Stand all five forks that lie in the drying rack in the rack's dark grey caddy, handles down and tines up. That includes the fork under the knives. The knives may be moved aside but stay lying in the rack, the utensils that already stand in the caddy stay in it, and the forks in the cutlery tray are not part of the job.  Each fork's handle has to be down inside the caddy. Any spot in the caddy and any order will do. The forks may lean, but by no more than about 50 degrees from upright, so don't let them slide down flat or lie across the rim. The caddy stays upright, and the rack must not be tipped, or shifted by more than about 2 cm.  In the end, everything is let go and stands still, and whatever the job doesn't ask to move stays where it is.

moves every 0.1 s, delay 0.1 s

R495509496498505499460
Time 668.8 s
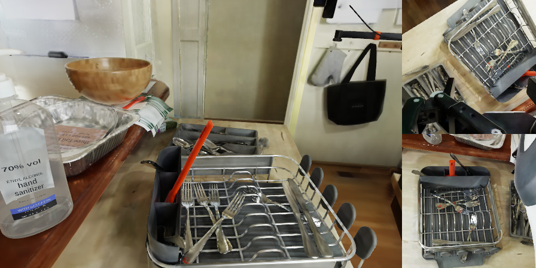C527 R563501389489597481443478421089e674441342

R490518492496510498460
R479536484491519496460
R469550478488527494460
R461564474485534493460
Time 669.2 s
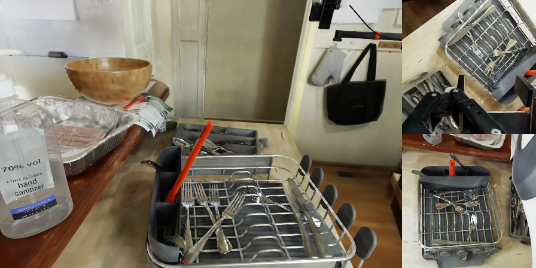C527 R561507386489597477435475428060e672440342

R457571472484538491466
R456575472483540491476
R457575472482541490486
R457574472482542490500
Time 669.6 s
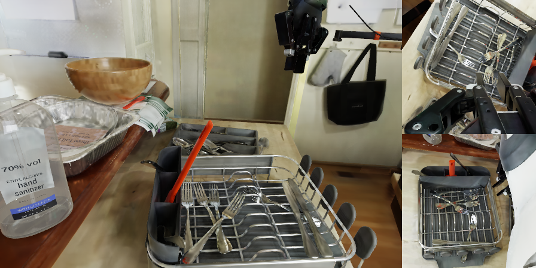C527 R549527377487593465412473461022e661439346

R457573472482542490500
R456573471482542490500
R456573470482542490500
R456572470483540490500
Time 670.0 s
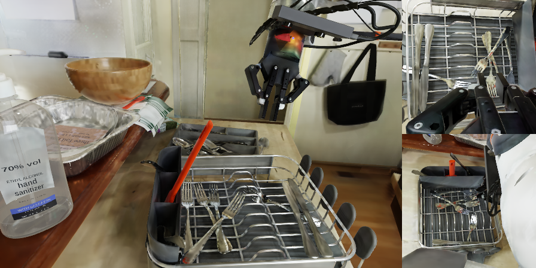C527 R536550368478587455403478504020e647439351

R457572470484539490500
R460568470486534490500
R463565470487530491500
R466557472490524493500
